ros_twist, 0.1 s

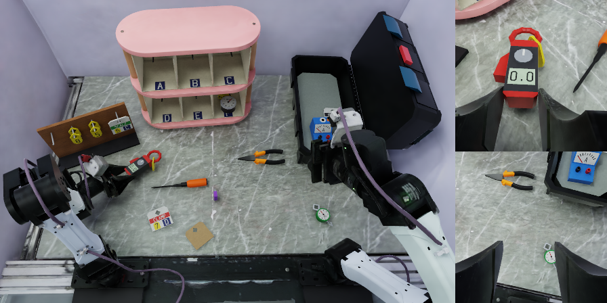R 202 -231 283, 80 16 -58, 20 -98 0, 54. L 297 293 50, 66 -74 -11, -74 -67 4, 34. Camera -185 13 961, 52 -3 -85, -2 -100 2

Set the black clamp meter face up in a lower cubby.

right_twist: {linear: {x: 0.000, y: 0.000, z: 0.000}, angular: {x: 0.00, y: 0.00, z: 0.00}}
right_gripper: {position: 0.054}
left_twist: {linear: {x: -0.018, y: 0.001, z: 0.110}, angular: {x: 0.09, y: -0.03, z: 0.39}}
left_gripper: {position: 0.000}
